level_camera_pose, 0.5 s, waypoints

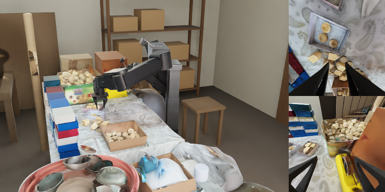R -216 620 2173, -93 37 -8, -10 -3 99, 99. L -283 714 1749, -1 100 0, 97 1 26, 41. Base. Camera 816, 0 34 94, 100 0 0
R446655793407537492490497599099 L429679687499600500597501526041 B500500500

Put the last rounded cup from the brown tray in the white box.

L438678676498600499582502557040
